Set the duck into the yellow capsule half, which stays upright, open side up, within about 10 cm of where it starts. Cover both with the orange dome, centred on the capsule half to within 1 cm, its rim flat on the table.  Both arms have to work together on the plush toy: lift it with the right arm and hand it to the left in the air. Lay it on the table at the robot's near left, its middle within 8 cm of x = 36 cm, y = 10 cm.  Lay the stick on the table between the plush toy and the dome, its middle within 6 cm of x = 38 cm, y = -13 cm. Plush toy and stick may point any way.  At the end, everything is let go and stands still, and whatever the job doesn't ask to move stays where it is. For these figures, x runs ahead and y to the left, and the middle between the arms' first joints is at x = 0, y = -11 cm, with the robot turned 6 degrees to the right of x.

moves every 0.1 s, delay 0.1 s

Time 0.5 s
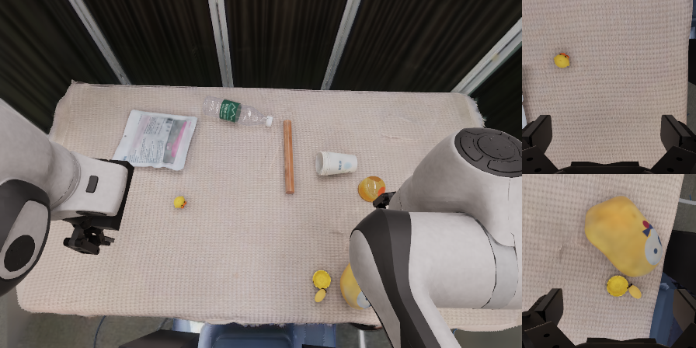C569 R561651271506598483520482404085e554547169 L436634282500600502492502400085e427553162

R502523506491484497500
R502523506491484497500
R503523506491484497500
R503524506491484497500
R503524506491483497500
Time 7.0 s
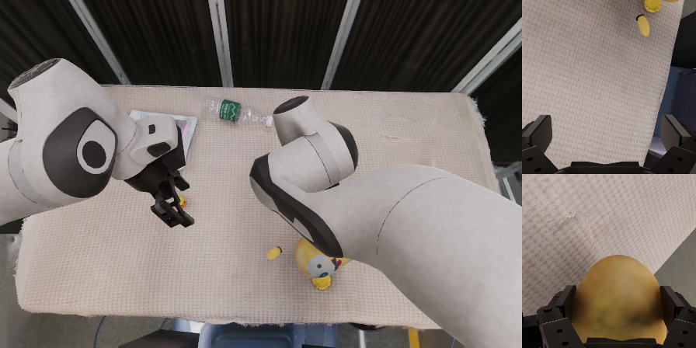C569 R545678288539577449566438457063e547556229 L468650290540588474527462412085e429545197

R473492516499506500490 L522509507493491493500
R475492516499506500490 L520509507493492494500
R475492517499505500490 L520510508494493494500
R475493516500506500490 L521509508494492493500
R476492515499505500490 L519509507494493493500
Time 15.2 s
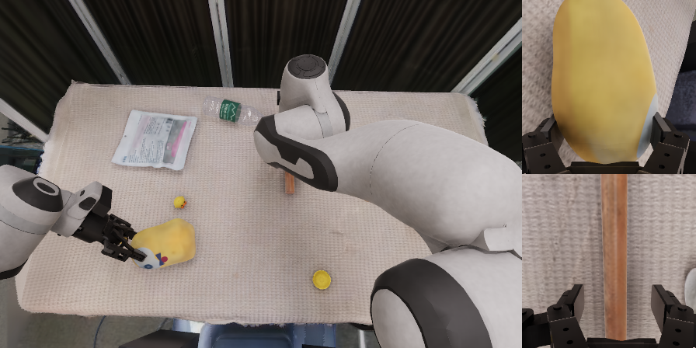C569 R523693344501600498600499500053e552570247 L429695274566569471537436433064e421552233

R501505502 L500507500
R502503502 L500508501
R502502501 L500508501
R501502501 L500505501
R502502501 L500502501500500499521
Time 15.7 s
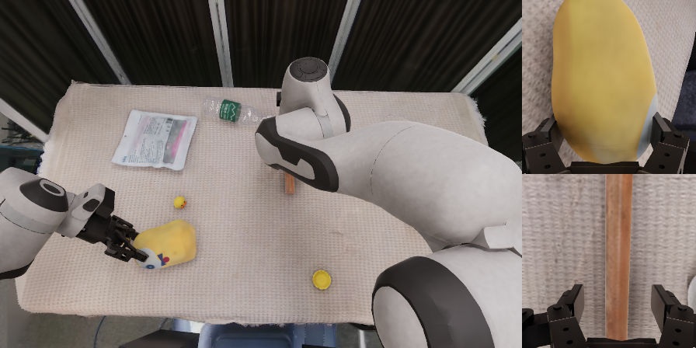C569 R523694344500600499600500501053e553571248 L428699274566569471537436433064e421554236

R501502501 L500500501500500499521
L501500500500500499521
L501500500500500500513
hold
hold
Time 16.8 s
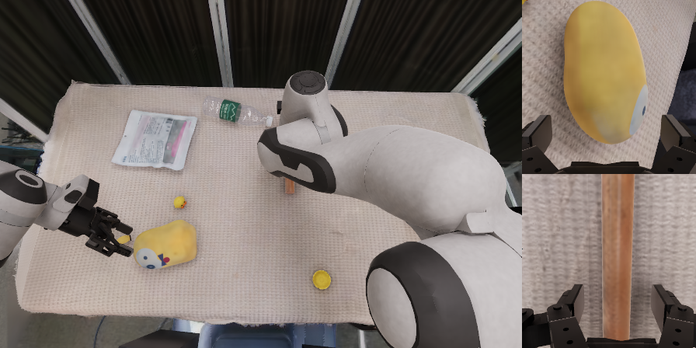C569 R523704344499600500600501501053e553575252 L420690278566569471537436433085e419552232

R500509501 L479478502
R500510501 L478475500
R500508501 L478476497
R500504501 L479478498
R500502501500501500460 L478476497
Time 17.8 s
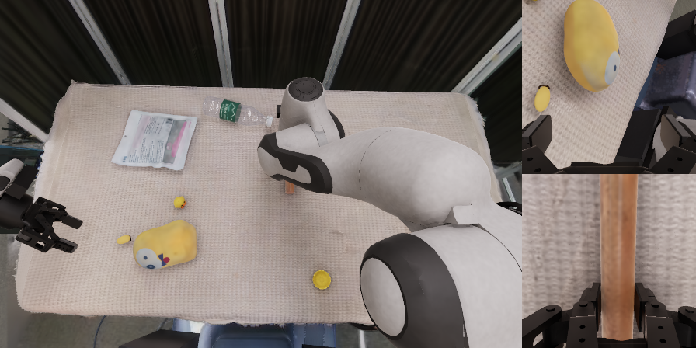C569 R523708344499600500600501500025e553577253 L401670277566569471537436433085e416549223

R500501500500500500475 L489488498
R500501500500500500475 L490490497
L494493497
L495494499
L495494499
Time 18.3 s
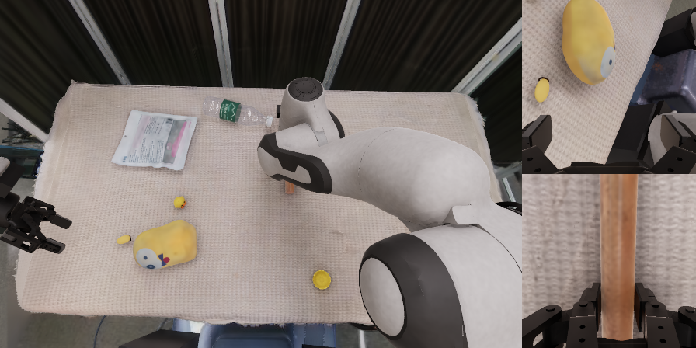C569 R523708344500600500600500500025e553577253 L397666277566569471537436433085e416549222

L494494498
L494494498
L496495498
L498497499
hold
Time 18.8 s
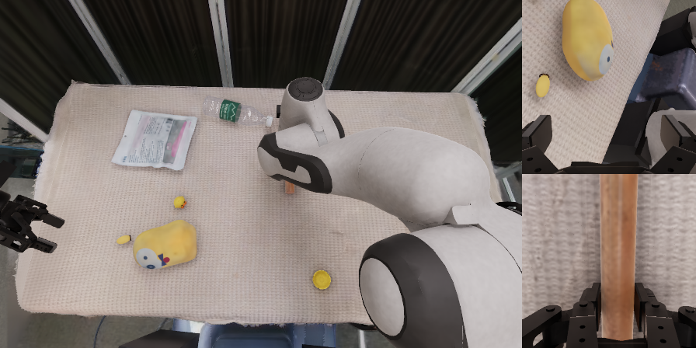C569 R523708344499600500600501500025e553576252 L395664276566569471537436433085e415549221

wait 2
R501485489
R501469478
R497460466
R492463462
R487483463
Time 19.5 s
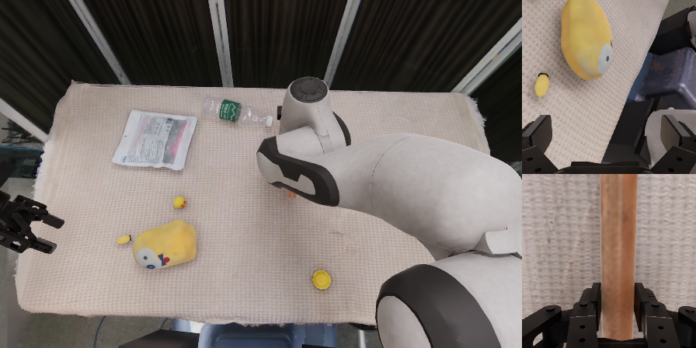C569 R522698335500600500600500500025e553568245 L395663276566569471537436433085e415549221

R485492466
R487495473
R486494472
R485495471
R486497472
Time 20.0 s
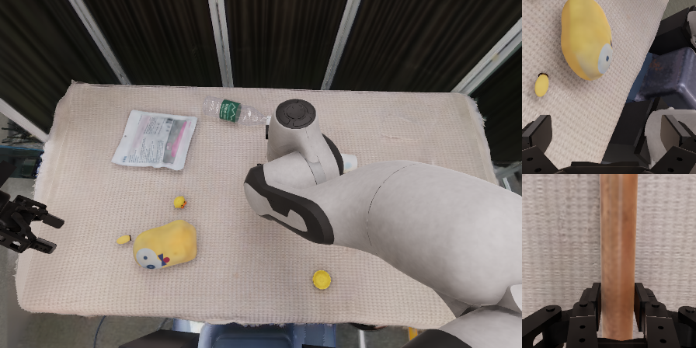C569 R513694318499600499600501500025e550559234 L395663276566569470537436433085e415549221

R485498472
R485498472
R485499472
R485499472
R485499472
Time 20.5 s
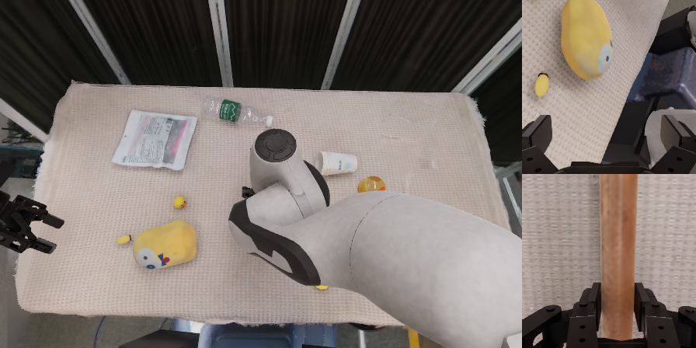C569 R505695304499600500600501500025e547555228 L395663276566569470537436433085e415549221

R486499473
R486504474
R489509478
R490512481
R493508488
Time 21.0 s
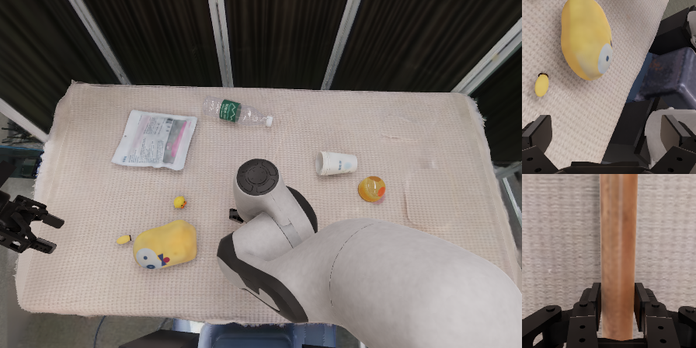C569 R498698292499600499600501500025e545554225 L395663276566569470537436433085e415549221

R498508497
R501510500
R500512500
R499509500
R499505501
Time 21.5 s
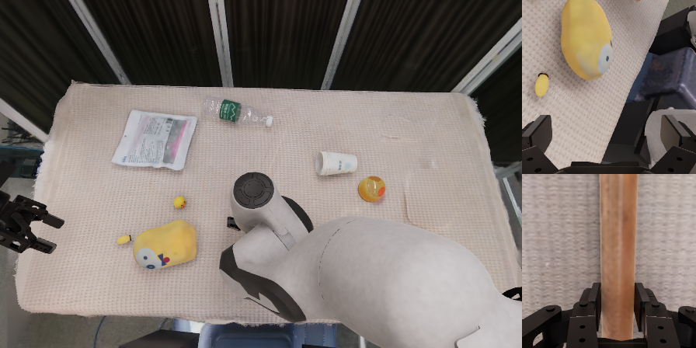C569 R497705289499600499600501500025e543556229 L395663276566569470537436433085e415549221

R500503500
R500504500
R500505501
R500506501
R500503501500500499526
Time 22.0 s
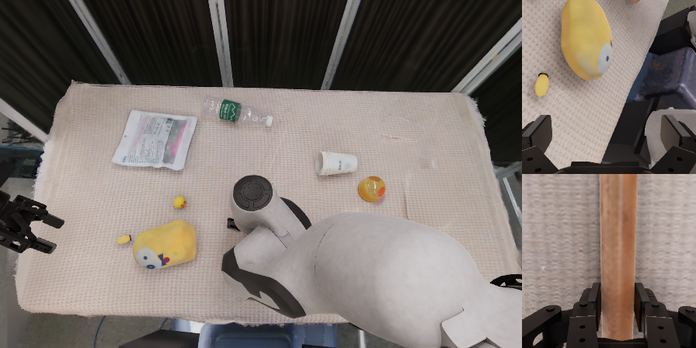C569 R497708289499600499600501500025e543558231 L395663276566569470537436433085e415549221

R500500501500500499526
R500498501501500499526
R500498500501500499519
R500498499500500500511
R500498499
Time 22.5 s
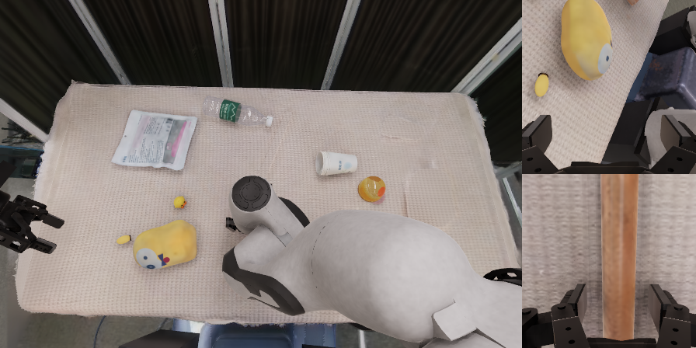C569 R497708290500600500600500500051e542558232 L395663276566569470537436433085e415549221

R501498499
hold
hold
hold
hold
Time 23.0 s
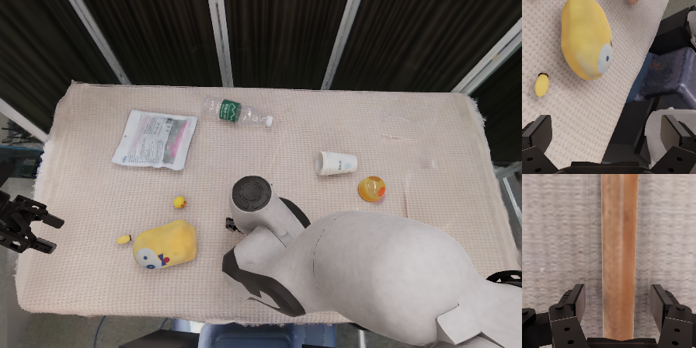C569 R497708289500600500600500500051e543557230 L395663276566569470537436433085e415549221

hold
R499486500
R499471501500501500500
R491465504500503499500
R482472505500505499500
R471486508500506500500
R469491511500505500500
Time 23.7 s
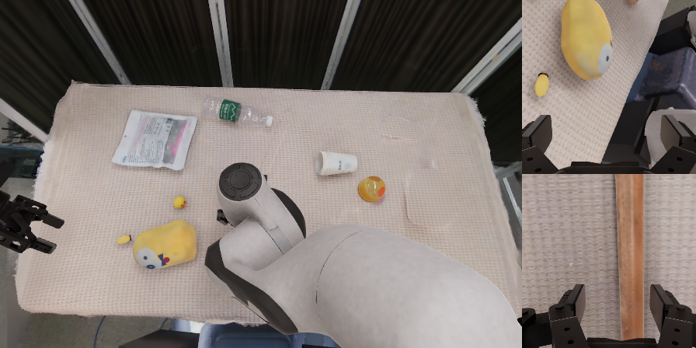C569 R492695291500600500600500495051e543554224 L395663276566569470537436433085e415549221

R468495512499505500500
R467497512499505500500
R468500513500505500500
R468501513501506499500
R468502513500506499500
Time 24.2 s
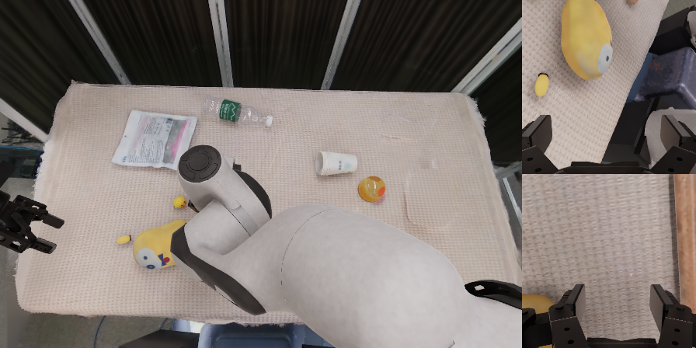C569 R473692298499600500599501484051e537558230 L395663276566569470537436433085e415549221

R467501513500505499500
R468501514500505499500
R468501514501505499500
R470501512500505499500
R475501510500504499500
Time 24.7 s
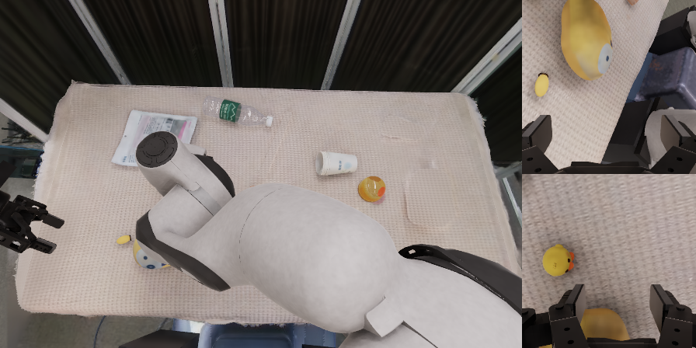C569 R458692303500600499597500475051e531565236 L395663276566569470537436433085e415549221

R482501509500503499500
R490502506
R492502505501502500500
R491502505
R489501506501502500500
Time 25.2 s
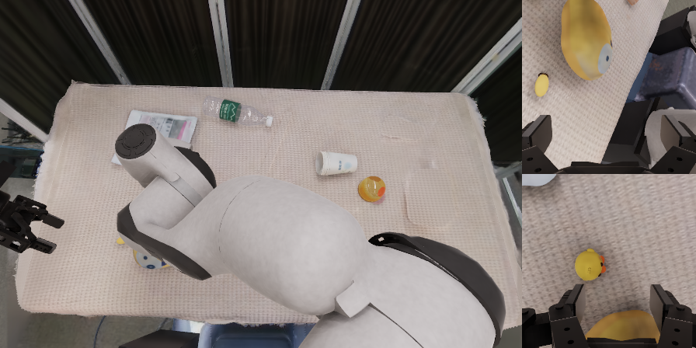C569 R449692306499600499596501471051e526569239 L395663276566569470537436433085e415549221

R491502505
R494502505
R494502504500501499500
R493502503
R492501504501502499500
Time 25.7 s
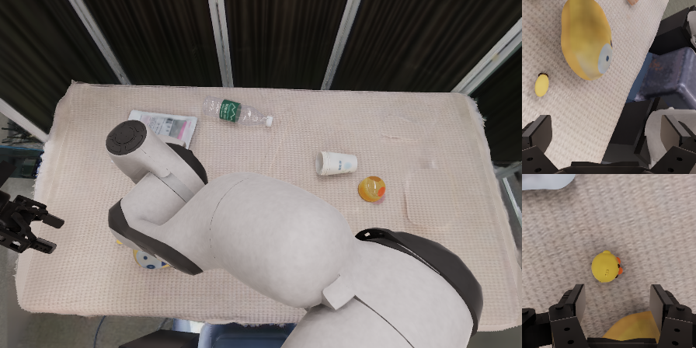C569 R445692307500600499595500469051e524571240 L395663276566569470537436433085e415549221

R496501503
R500502502
R501502502
R501502502
R500502501
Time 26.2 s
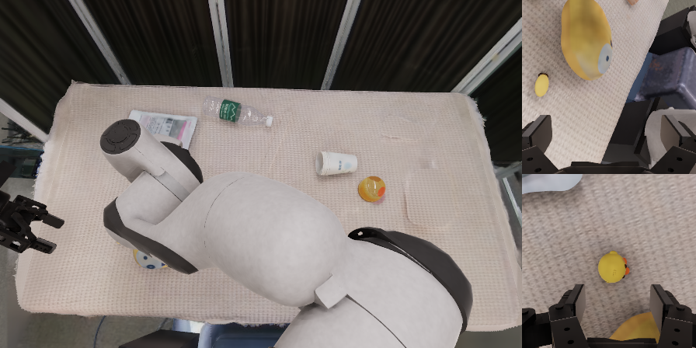C569 R444692308500600499595500468051e523572240 L395663276566569470537436433085e415549221

hold
hold
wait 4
R499512503
R499521504
R499525505
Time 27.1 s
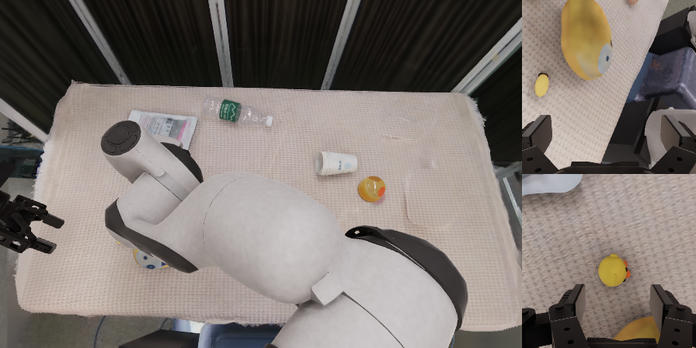C569 R444697309500600500595500467051e522574242 L395663276566569470537436433085e415549221

R499516504
R499508502
R499508500
R500511499
R500509501
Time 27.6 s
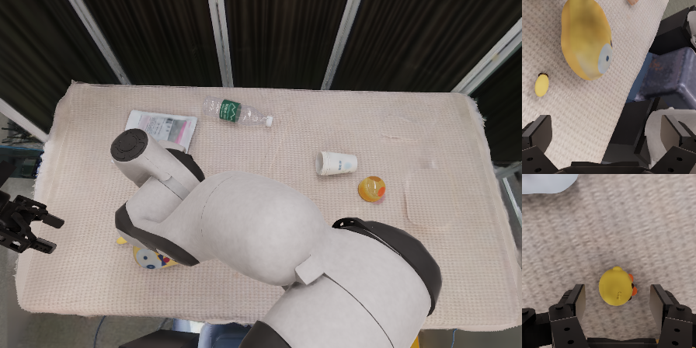C569 R444704309500600500595500467051e520578245 L395663276566569470537436433085e415549221

R500506501
R500505500
R500507500
R500506500
R500503500500500500460
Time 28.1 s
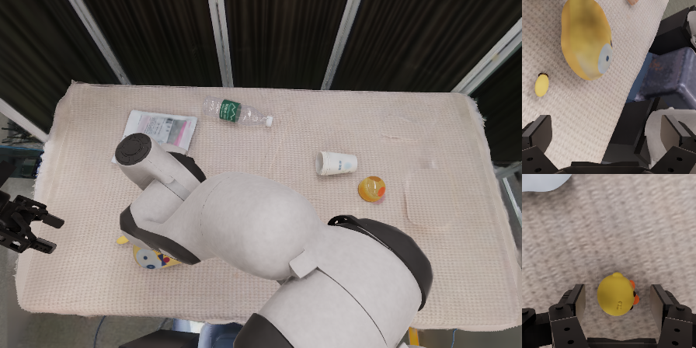C569 R444707310500600500595500467051e520580246 L395663276566569470537436433085e415549221

R500500500500500500460
R500499500500500500460
R500500500500500500461
R500500500500500500470
R500500500500500500476
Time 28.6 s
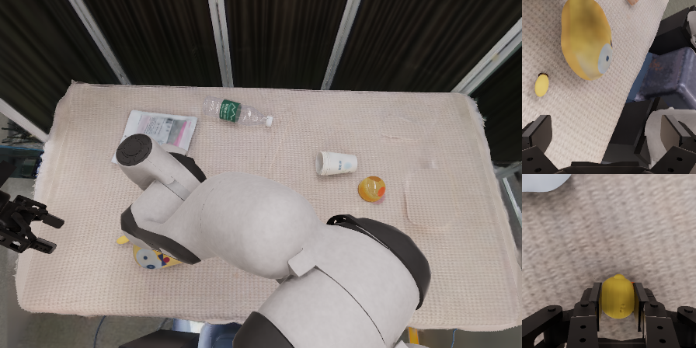C569 R444707310500600500595500467024e521578245 L395663276566569470537436433085e415549221

R500500500500500500476
R511482494500500500476
R522465488
R530462483498499501490
R529474482497499501490
R525489485497499501490
